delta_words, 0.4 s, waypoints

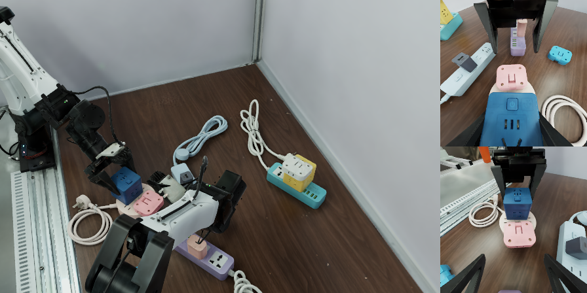R -131 824 571, -70 52 48, 58 3 81, 88. L -230 826 651, 62 63 -47, -60 -1 -80, 59. Camera 896, 0 73 69, 100 0 0

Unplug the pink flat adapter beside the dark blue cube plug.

R left 6 down 7 away 11 tipaway 1 ccw 1 tipleft 2 open 1 L left 1 near 2 tipnear 1 close 41
